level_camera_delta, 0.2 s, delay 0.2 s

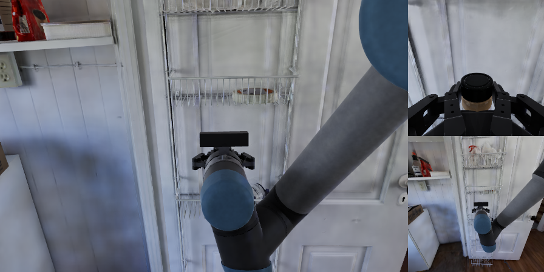R 36 291 608, 4 21 98, 100 0 -4, 41. Camera 398, -1 37 93, 100 3 0

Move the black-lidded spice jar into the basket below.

R494530516500500500460
